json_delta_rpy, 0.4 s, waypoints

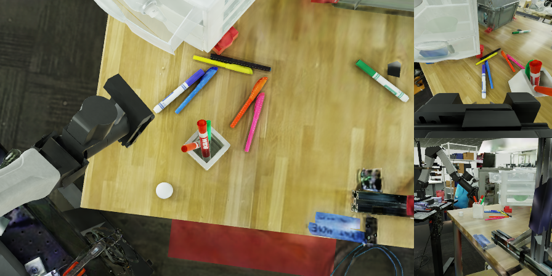R 462 18 71, 77 -3 -64, -5 -100 -1, 32. Camera 459 -174 1023, 7 7 -100, 72 -69 0

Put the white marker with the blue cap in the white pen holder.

{"arm": {"position": {"x": 3.3, "y": 3.0, "z": -19.9}, "rotation": {"roll": -0.1, "pitch": 0.6, "yaw": -0.3}}}
